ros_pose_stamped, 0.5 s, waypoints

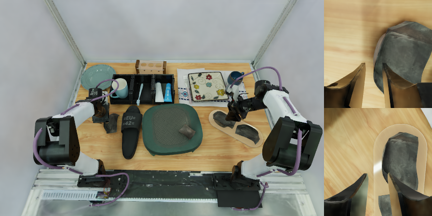R 283 -292 116, 21 60 -77, 84 -52 -17, 27. L 290 344 32, 35 13 -93, 10 -99 -11, 25. Camera -112 13 856, 51 2 -86, 2 -100 -1
right_pose: {position: {x: 0.2830, y: -0.2918, z: 0.1162}, orientation: {x: -0.836, y: -0.431, z: -0.248, w: 0.232}}
right_gripper: {position: 0.0270}
left_pose: {position: {x: 0.2896, y: 0.3439, z: 0.0318}, orientation: {x: -0.981, y: -0.040, z: -0.182, w: 0.061}}
left_gripper: {position: 0.0254}

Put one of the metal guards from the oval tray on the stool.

right_pose: {position: {x: 0.2809, y: -0.2879, z: 0.0782}, orientation: {x: -0.831, y: -0.444, z: -0.237, w: 0.236}}
right_gripper: {position: 0.0265}
left_pose: {position: {x: 0.2797, y: 0.3387, z: 0.0868}, orientation: {x: -0.982, y: -0.037, z: -0.174, w: 0.063}}
left_gripper: {position: 0.0269}
